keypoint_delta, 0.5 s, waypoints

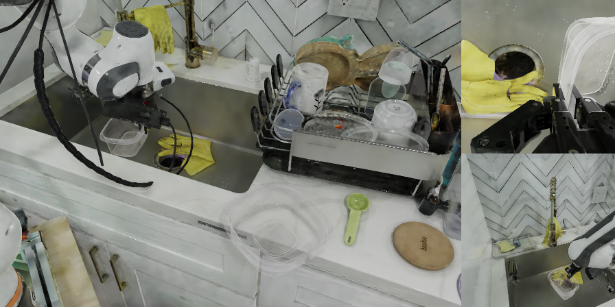R -246 643 877, -11 96 27, -97 -16 17, 12. Camera 562, 0 64 77, 100 0 0

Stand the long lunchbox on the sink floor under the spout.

R496536538486496507508500502
